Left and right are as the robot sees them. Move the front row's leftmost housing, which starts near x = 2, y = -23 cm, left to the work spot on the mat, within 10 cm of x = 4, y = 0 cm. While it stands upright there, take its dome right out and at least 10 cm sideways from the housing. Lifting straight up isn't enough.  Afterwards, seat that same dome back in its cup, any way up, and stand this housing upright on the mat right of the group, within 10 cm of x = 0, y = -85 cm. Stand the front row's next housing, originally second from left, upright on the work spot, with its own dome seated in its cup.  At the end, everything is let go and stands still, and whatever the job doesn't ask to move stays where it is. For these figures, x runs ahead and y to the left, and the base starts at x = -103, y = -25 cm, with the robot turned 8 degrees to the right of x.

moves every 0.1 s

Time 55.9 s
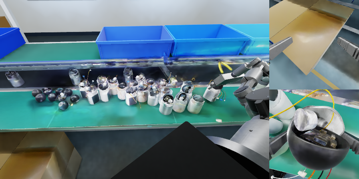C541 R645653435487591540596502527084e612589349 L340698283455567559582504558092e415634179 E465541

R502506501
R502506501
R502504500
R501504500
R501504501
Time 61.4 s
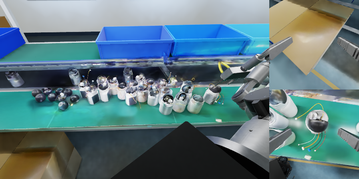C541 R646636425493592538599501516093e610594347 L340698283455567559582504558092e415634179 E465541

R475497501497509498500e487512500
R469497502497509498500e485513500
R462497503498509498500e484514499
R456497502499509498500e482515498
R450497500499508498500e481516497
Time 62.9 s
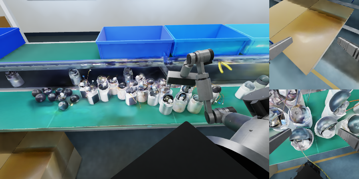C541 R563636410509591540598498481093e584615340 L340698283455567559582504558092e415634179 E465541

R462504476501500502500e490506495
R470503480e492505495
R478503485e495504496
R487502491501499501500e497502497
R495500496e500501498
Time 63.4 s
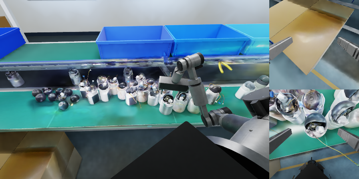C541 R552638402507591541598500482093e581617338 L340698283455567559582504558092e415634179 E465541

hold
hold
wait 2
R501505501500502500500
R502510501
R503511501500502500500
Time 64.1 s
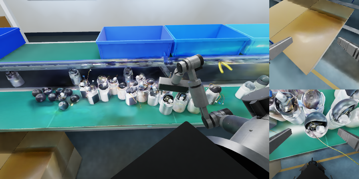C541 R552640402508591542598501480093e582618337 L340698283455567559582504558092e415634179 E465541

R503510501499502500500
R502509501499502499500
R501507501
R501506500500502500500
R501506501
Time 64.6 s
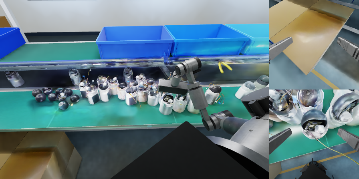C541 R553644402509591541597501477093e582619335 L340698283455567559582504558092e415634179 E465541

R501506502
R501505502
R501504502
R501503502
R500503502
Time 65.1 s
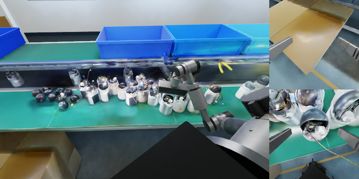C541 R553647403509591541597500476093e582620334 L340698283455567559582504558092e415634179 E465541

R500504501
R501504501
R501503501
R500503502
R500504502
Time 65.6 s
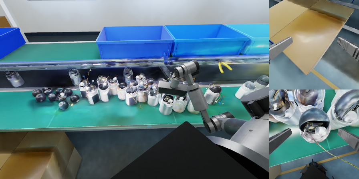C541 R553649404509591541597500477093e583620333 L340698283455567559582504558092e415634179 E465541

R501504501
R501503501
R500503502
R500502501
hold
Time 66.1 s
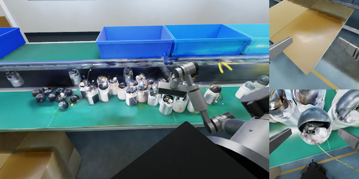C541 R553650405509591541597500477093e583621332 L340698283455567559582504558092e415634179 E465541

hold
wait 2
R500501501
R501503501
R501504501
R501503501
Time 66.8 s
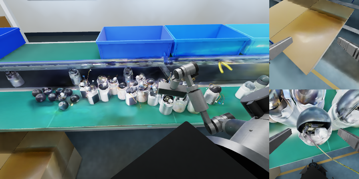C541 R553651405510591541597500477093e583621332 L340698283455567559582504558092e415634179 E465541

R501503501
R501503501
R501504502
R500504502
R500503501
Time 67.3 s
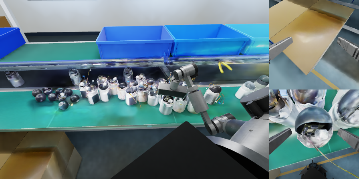C541 R554653406509591541597500476093e584621331 L340698283455567559582504558092e415634179 E465541

R500503501
R501503502
R501504502
R500504502
R500503501
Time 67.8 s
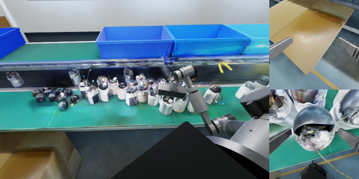C541 R554655407509591541597500476093e584622331 L340698283455567559582504558092e415634179 E465541

R500503501
R501504502
R501504502
R500503501
R500503501
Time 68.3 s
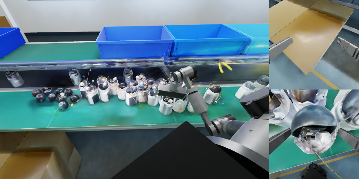C541 R554657408509591541597501476093e584622330 L340698283455567559582504558092e415634179 E465541

R500503502
R501503502
R501504501
R500504501
R500503502
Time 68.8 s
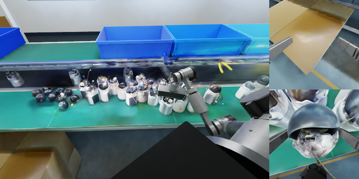C541 R554659409509591541597501476093e584622330 L340698283455567559582504558092e415634179 E465541

R501503502
R501503501
R500503501
hold
hold
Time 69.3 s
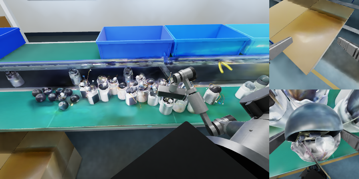C541 R555660409509591541597501476093e585622329 L340698283455567559582504558092e415634179 E465541

hold
hold
R500500500500499500460
R500500500500499500460
R500499500500500500460
R500499500500500500460
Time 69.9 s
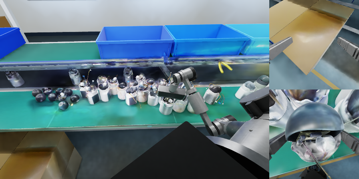C541 R554660410509591541597501476085e584622330 L340698283455567559582504558092e415634179 E465541

R500500500500500500460
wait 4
R488483496500496500490
R475467494500491500490
R463463492501487500490
R457465490501485500490
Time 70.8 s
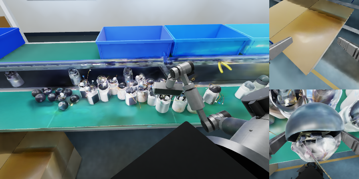C541 R543649406504591541600500491085e579620335 L340698283455567559582504558092e415634179 E465541

R454465489500485501490
R454465489500485501490
R454465490501485500490
R455465489500485500490
R474479494500491501490
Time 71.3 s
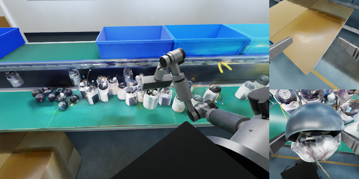C541 R520632400492591541598500518085e565613344 L340698283455567559582504558092e415634179 E465541

R493494499
hold
hold
hold
R496500502e497499501
R485503504499497500490e492498501
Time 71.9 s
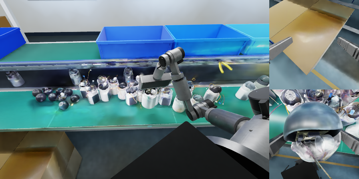C541 R518632401491591540598501519085e563612344 L340698283455567559582504558092e415634179 E465541

R471507507499493501490e486497501
R457511508498491502490e480496500
R446515508498489502490e475494501
R438517508499487502490e471492500
R433519505499486501490e468490500
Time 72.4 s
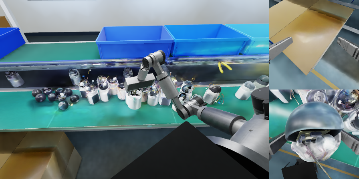C541 R492640405482592535593504538085e551610344 L340698283455567559582504558092e415634179 E465541

R430520502499486501490e466487499
R430520499500486501490e466486498
R434520495501487501490e467486496
R440519493502488500490e469485495
R448518493502489499490e472485496
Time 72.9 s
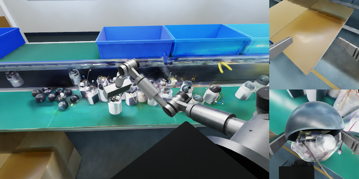C541 R459652403474592530581503559085e535603343 L340698283455567559582504558092e415634179 E465541

R457515493502490499490e476486496
R467513493502492499490e481489495
R476509495502494500490e486492496
R486506497501497500490e492495498
R495502499e496497499
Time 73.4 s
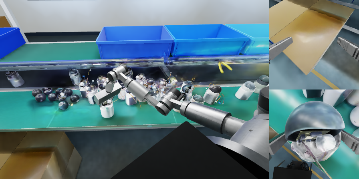C541 R446658401472591530574501567085e527598341 L340698283455567559582504558092e415634179 E465541

hold
hold
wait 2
R500501500
R499503500
R500504500
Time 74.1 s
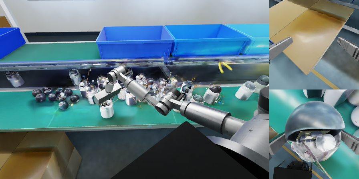C541 R446658401472591530574501567085e527598341 L340698283455567559582504558092e415634179 E465541

R500504500
R500504500
R500504500
R500504500e496502494
R500504500e496502493
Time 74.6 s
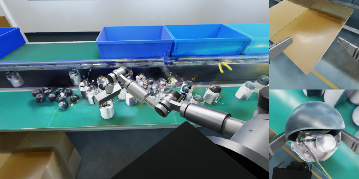C541 R446660401472591530574501568085e526599339 L340698283455567559582504558092e415634179 E465541

R499504499
R500504500
R500504500
R500502500
hold
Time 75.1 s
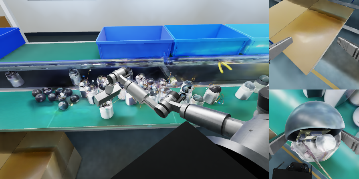C541 R445661401471591531574501568085e526599339 L340698283455567559582504558092e415634179 E465541

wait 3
R500499500
R500498499
hold
R500499500500500500514
R500500500500500500509
R500500499500500500506
hold
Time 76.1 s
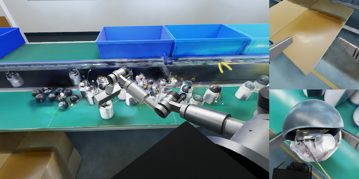C541 R445661401471591530574501568093e526600339 L340698283455567559582504558092e415634179 E465541

hold
hold
R507477493
R515455485
R516448483
R517449483
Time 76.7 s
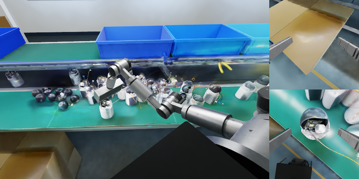C541 R450644394471591530573501568093e528601339 L340698283455567559582504558092e415634179 E465541

R510471490
R502492498
R500500500
hold
hold
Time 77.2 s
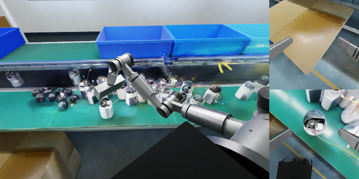C541 R452638393470590530573501568093e528601340 L340698283455567559582504558092e415634179 E465541

hold
hold
hold
hold
hold
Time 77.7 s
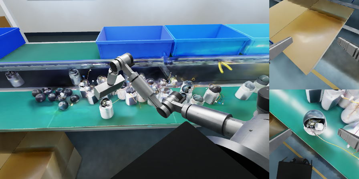C541 R452638393470590530573501568093e528601340 L340698283455567559582504558092e415634179 E465541

hold
hold
hold
hold
hold
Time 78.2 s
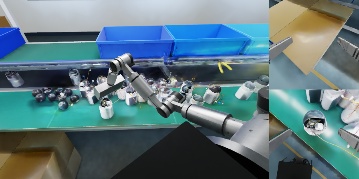C541 R452638393470590530573501568093e528601340 L340698283455567559582504558092e415634179 E465541

done
